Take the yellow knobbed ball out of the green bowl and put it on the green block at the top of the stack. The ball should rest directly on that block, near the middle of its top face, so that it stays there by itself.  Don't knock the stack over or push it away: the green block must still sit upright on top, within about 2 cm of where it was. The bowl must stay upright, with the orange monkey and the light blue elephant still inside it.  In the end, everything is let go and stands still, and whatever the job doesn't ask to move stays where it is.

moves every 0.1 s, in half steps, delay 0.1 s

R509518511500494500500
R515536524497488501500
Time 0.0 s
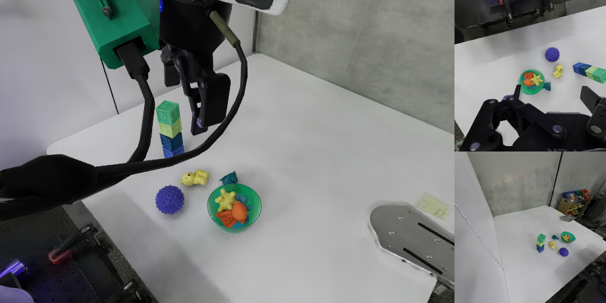C544 R488558332483597519453475585088e391478269

R526558538497480501500
R534574551497476503500
R534570551497478503500
R536570552497476503500
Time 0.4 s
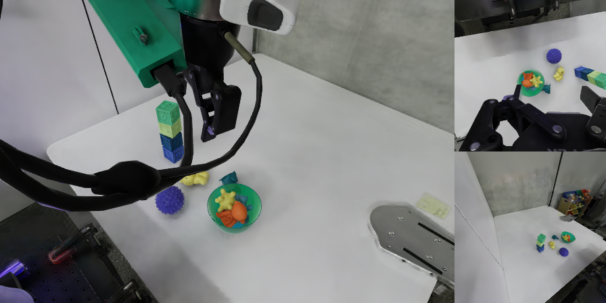C544 R490565336482597516446477581088e396477273

R540568553499474504500
R543566554499474504500
R547570557499474504500
R549572558499474504500
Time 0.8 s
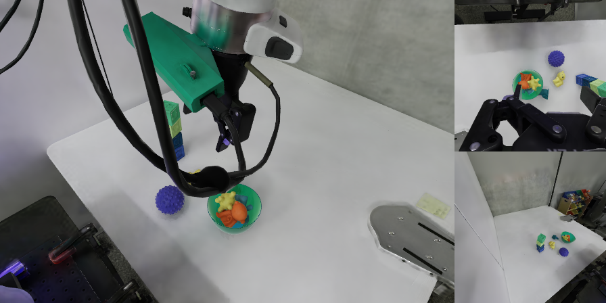C544 R494577342478597511437477574088e406476281

R549572558499474504500
R548574560498472506500
R548574560500472506500
R548576560500472506500
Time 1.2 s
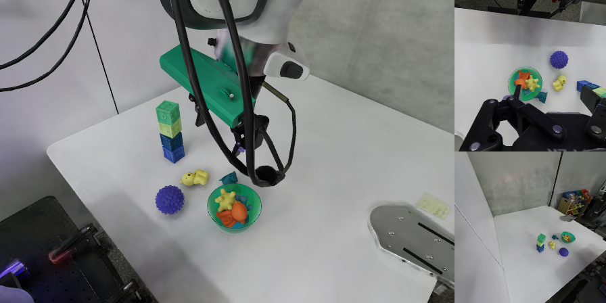C544 R498588349475597507428477566088e416478292

R548578560501474504500
R547578562501474504500
R545578561500474506500
R543578560500472506500
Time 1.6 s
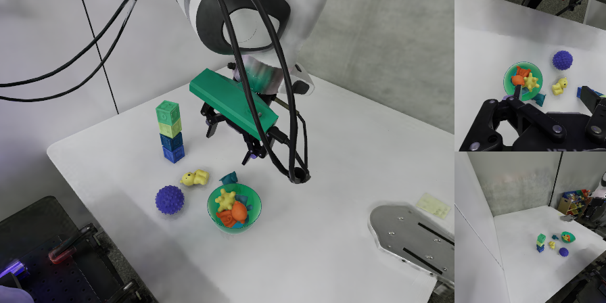C544 R503600356472596503421475556088e426482303

R543580560500472506500
R542582560500472506500
R542584560502474507500
R540584557502474507500
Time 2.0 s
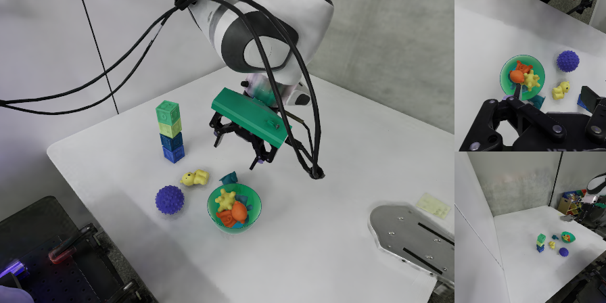C544 R506612363469595497415473545088e436490313

R541584555504474508500
R538586552503474509500
R536586552503476509500
R531582548503476509500
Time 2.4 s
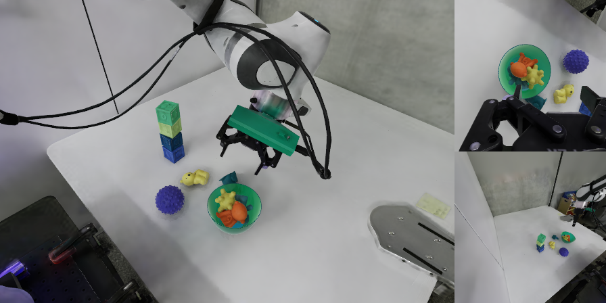C544 R510626369467594493410471534088e444499322

R526560538503482509500
R518550529503484509500
R512538523503486509500
R507532517503488509500
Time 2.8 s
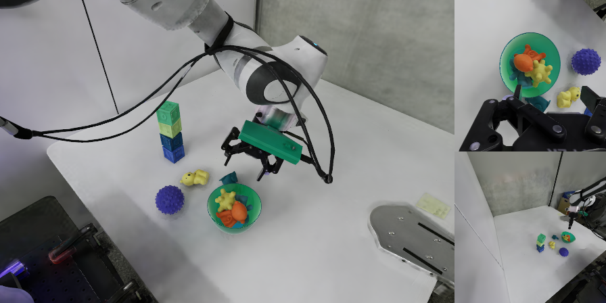C544 R512637374465593490409468525088e450508328

R506528515504490508500
R504522514502490507500
R505518512502492507500
R505514512503492505500
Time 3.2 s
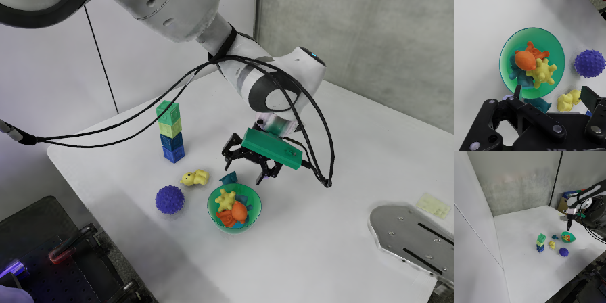C544 R512642375463592489408466521088e452512329

R505514510503492505500
R505514510503494505500
R506512508503494505500
R506508508501496504500
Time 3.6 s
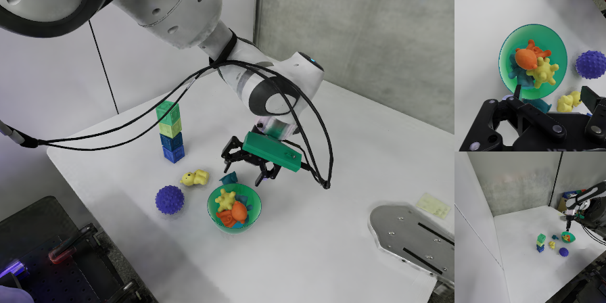C544 R511645376462592488408465518088e453514330

R506502506
R506498506
R506494506
R504494506
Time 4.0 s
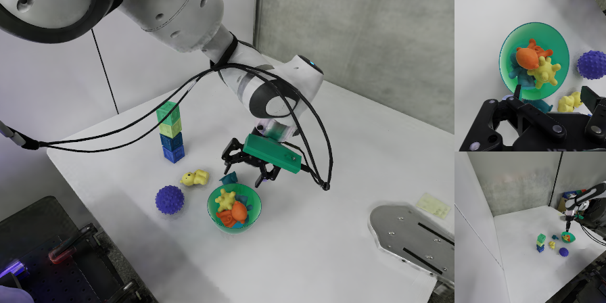C544 R511646376462592488408464517088e454516331

R505494504
R505496504
R504498501
hold
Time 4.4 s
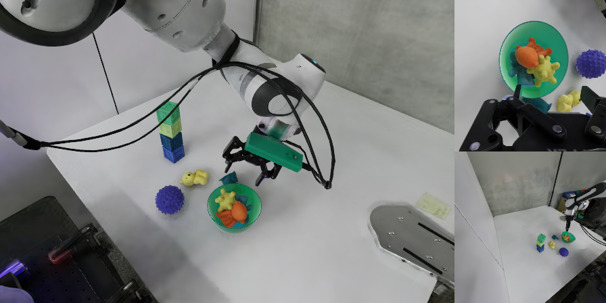C544 R512645377461591488409463517088e454516331

hold
hold
hold
hold
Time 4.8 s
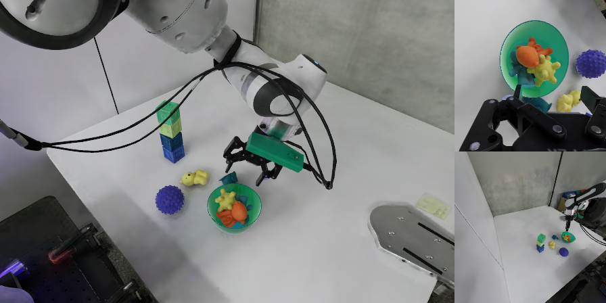C544 R512646377461591488409463516088e455517331

hold
hold
R494518494501500504460
R488536492501500509460
R490536492501500509460
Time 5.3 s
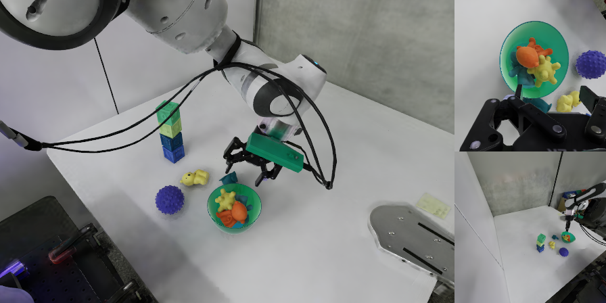C544 R512646376460591488409462516080e455517331

R489542494503500509461
R488538498503502509471
R487534502504502508481
R488528505504502508490
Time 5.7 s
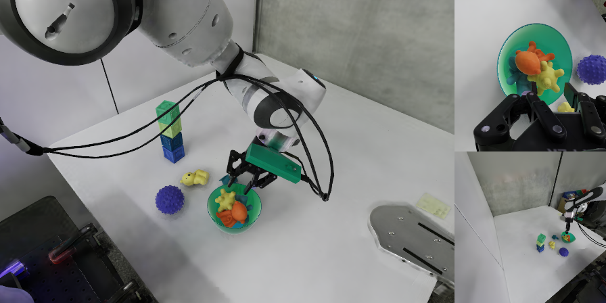C544 R510652374457589487410459516042e457520331

R489522507504502506500
R491518510505504504500
R491518510505504504500
R491518510506504502500
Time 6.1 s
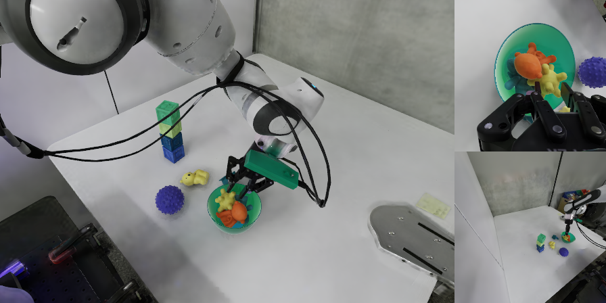C544 R508656373455588486411457515037e458523331

R491520510506504502500
R492516510506504500500
R495512509506504500500
R499508510504504499500
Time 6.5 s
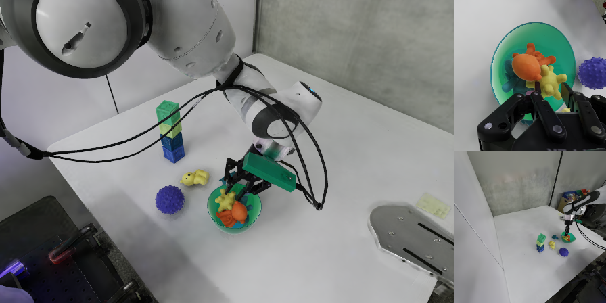C544 R507657373454587486412456515037e459524331

R501506511505504497500
R501506511505504497500
R501506511505504497500
R499506508
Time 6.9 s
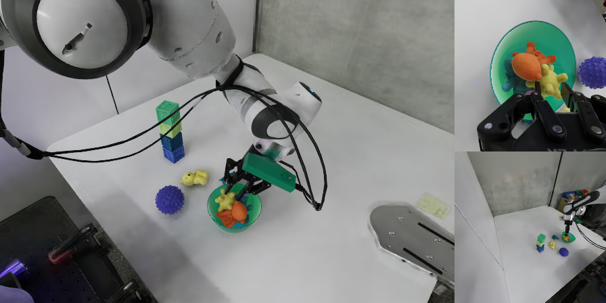C544 R507658374454588487412456516037e459524332

R497504503
R496504499
R497502497
R497500497
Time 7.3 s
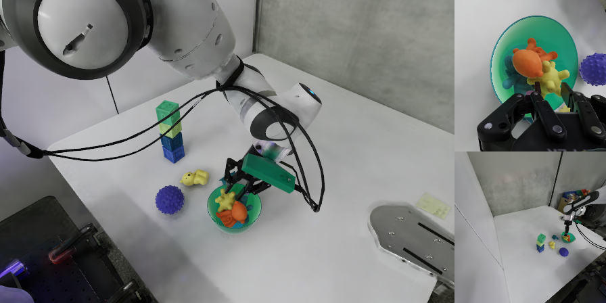C544 R507659374454588489412456516037e459524332

hold
R498496499
R498496499
R498496499
R500496500
R500496500
R501496498
R501496498
R501496498
R499496497
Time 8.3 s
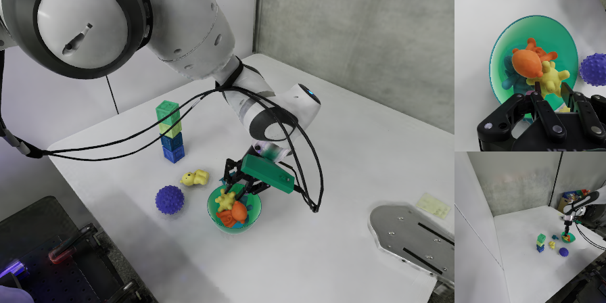C544 R507659375454588489412456516037e458524332

hold
hold
hold
hold
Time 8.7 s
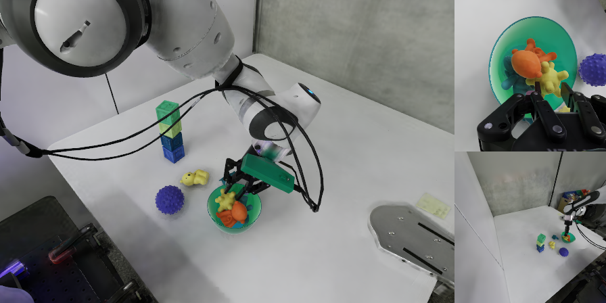C544 R507658374454588489412456516037e458523332

hold
hold
R502500501500500500464
R502500501500500500464
R502500501500500500467
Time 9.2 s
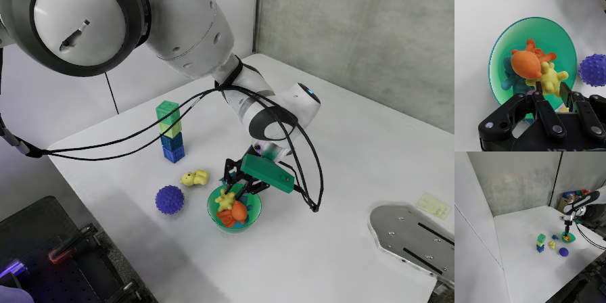C544 R507658374454588489412456516028e458523332

R502500501500500500477
R502500501500500500487
R502500501500500500490
R501482503500500500491
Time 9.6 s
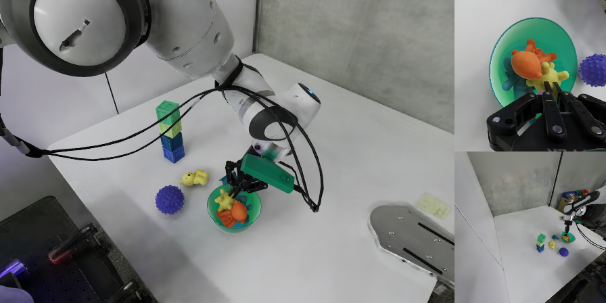C544 R507658374454588489412456516009e458523332

R499464502500500500492
R499432504500502500493
R493404502498502499493
R483372507496510494493
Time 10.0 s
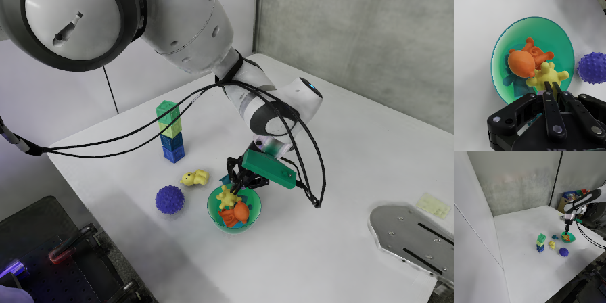C544 R508654375455589490411457515008e457520331

R474352510492516487493
R460342519491522482493
R448340525490522480493
R436350534488524479493
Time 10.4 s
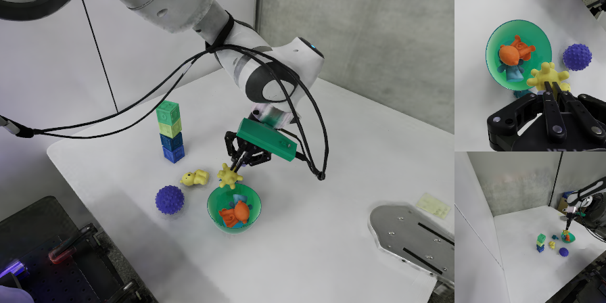C544 R507634380461592493410463522008e449508328

R431362538488524479493
R425382549488524477493
R422396559488524477493
R428422559490524478493
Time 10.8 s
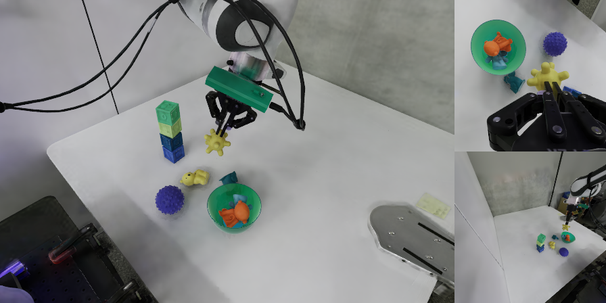C544 R497612390469595494410473534008e436495324

R438442555492522479493
R447458552492520480493
R466474533492514485493
R467480538494514485493
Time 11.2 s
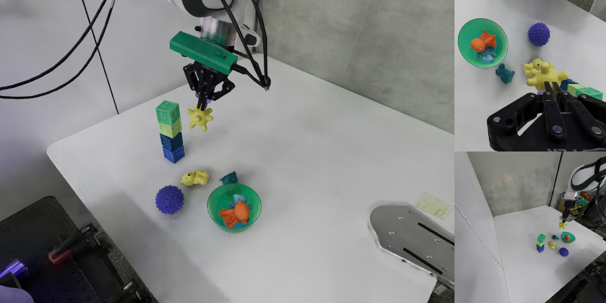C544 R486602401476597495412481543008e427490322

R464484545495514484493
R457482555495516482493
R462486545497512484493
R459486550497514484493
